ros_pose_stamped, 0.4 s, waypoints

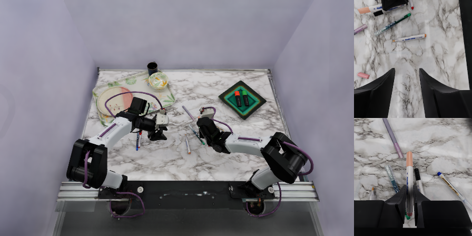R 304 -89 63, 82 13 -56, 18 -98 5, 12. L 242 99 119, -1 -86 -51, -100 0 2, 45. Camera -160 54 966, 50 -1 -87, 0 -100 1
right_pose: {position: {x: 0.3045, y: -0.0894, z: 0.0633}, orientation: {x: -0.880, y: -0.092, z: -0.466, w: 0.023}}
right_gripper: {position: 0.0125}
left_pose: {position: {x: 0.2423, y: 0.0992, z: 0.1192}, orientation: {x: 0.617, y: -0.611, z: 0.345, w: 0.357}}
left_gripper: {position: 0.0450}

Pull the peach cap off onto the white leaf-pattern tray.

right_pose: {position: {x: 0.2997, y: -0.0705, z: 0.1063}, orientation: {x: -0.844, y: -0.215, z: -0.478, w: 0.114}}
right_gripper: {position: 0.0000}
left_pose: {position: {x: 0.2422, y: 0.0995, z: 0.1186}, orientation: {x: 0.618, y: -0.611, z: 0.346, w: 0.354}}
left_gripper: {position: 0.0461}
